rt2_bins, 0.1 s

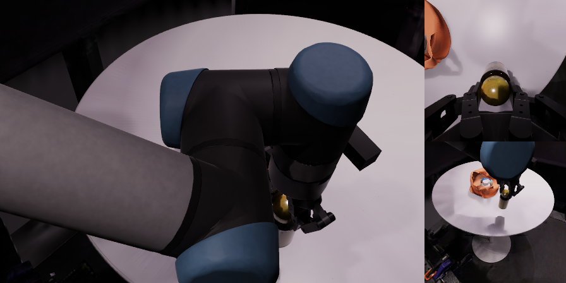R 499 -184 176, 11 13 -99, -14 -98 -15, 38. Camera 180 -388 727, 44 50 -75, 75 -66 0

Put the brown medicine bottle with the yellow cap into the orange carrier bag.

0 133 148 141 136 114 146 255
